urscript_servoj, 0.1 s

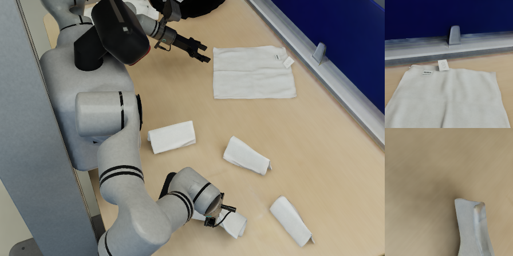R joints -13 47 -119 -126 -107 -36 68, 205 -274 131, 31 33 -89, 60 66 45, 9. L joints 2 -122 59 96 126 63 -131, 424 327 143, 80 -21 -56, -24 -97 2, 64. Camera -70 -785 1082, 25 62 -74, 93 -37 0
servoj([-0.2277, 0.8287, -2.0780, -2.2016, -1.8605, -0.6214, 1.1913]) # right
rq_move(218) # right
servoj([0.0369, -2.1218, 1.0259, 1.6764, 2.1916, 1.0949, -2.2809]) # left
rq_move(0) # left

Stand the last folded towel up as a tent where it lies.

servoj([-0.2954, 0.8279, -2.0963, -2.1657, -1.8062, -0.5355, 1.0788]) # right
rq_move(255) # right
